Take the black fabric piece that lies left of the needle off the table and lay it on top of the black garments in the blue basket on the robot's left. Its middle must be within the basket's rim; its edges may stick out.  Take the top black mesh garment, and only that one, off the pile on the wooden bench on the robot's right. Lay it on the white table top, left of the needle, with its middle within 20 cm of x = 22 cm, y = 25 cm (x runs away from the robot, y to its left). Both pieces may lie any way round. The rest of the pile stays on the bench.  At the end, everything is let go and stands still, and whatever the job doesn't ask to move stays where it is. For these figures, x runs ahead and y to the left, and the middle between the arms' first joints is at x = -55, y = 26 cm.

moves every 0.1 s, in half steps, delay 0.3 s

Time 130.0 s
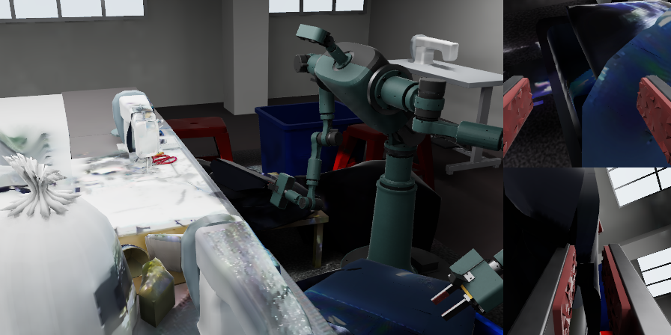C520 R519734834450501587533408520012e575667799 L609682507426567495493500600051e689598570

R500496500500500500509
R499498504503496500500
R497500508503492500500
R493500513504486501500
R494500518508480503500
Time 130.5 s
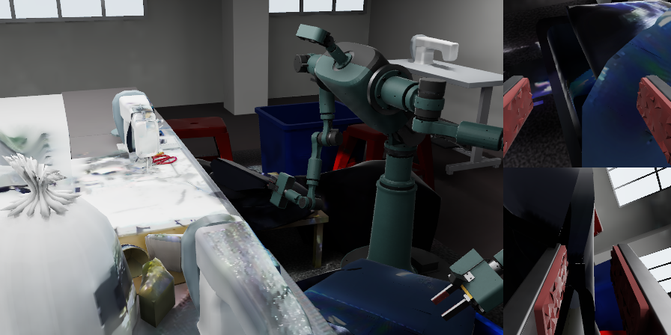C520 R519733835450501586533408520020e576667800 L609682507426567495493500600051e689598570

R493500520509476504500
R492502519508476503500
R492502514506482502500
R496500509504488501500
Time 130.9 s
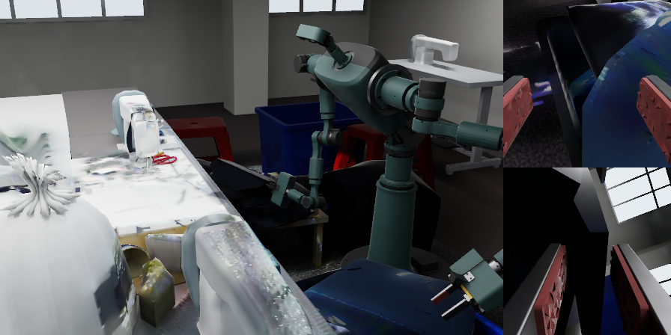C520 R518733838440496580532407519020e576667803 L609682507426567495493500600051e689598570

R499500504
hold
hold
hold
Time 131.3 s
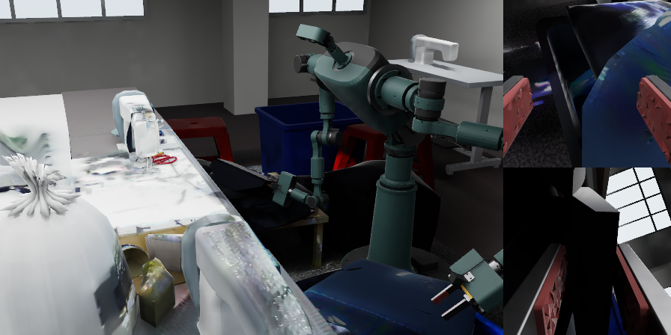C520 R517733840431493572530407519020e576667805 L609682507426567495493500600051e689598570

R498498499500500500490
R500496500500500500490
R500496500500500500495
hold
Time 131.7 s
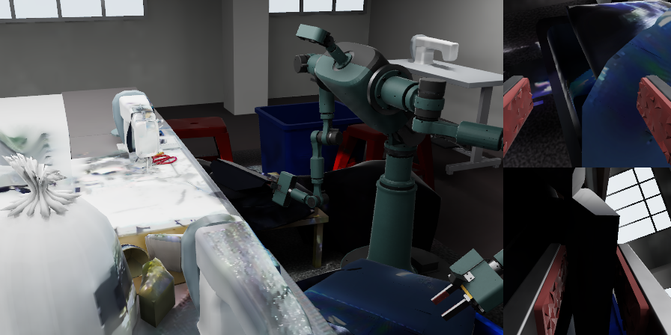C520 R516733840431492572530407519018e576667805 L609682507426567495493500600051e689598570

hold
hold
R498496499
R498492496502500501500
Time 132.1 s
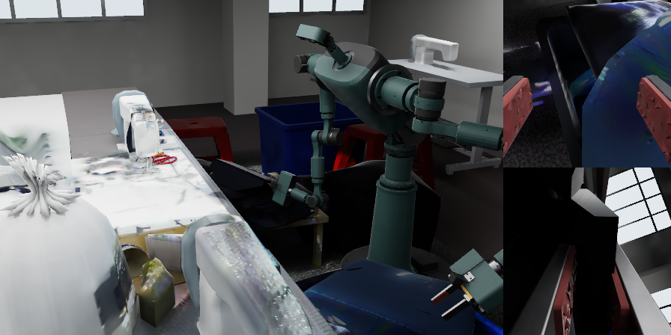C520 R516733840431492572531407520011e576667806 L609682507426567495493500600051e689598570

R496478495507500500500
R493466493511500498500
R491458491512498497500
R490454490514496498500
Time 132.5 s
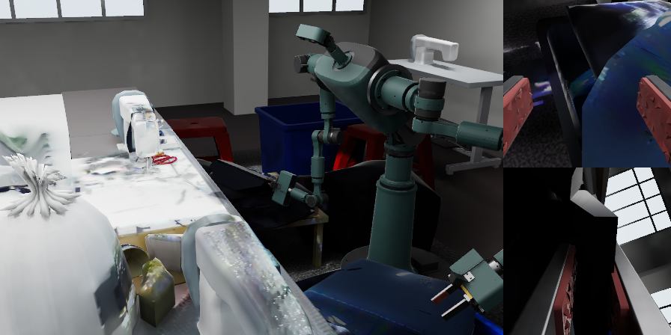C520 R516731840431492572530407518011e578667807 L609682507426567495493500600051e689598570

R490456493513496499500
R490460493510498500500
R493472495507498500500
R497484498
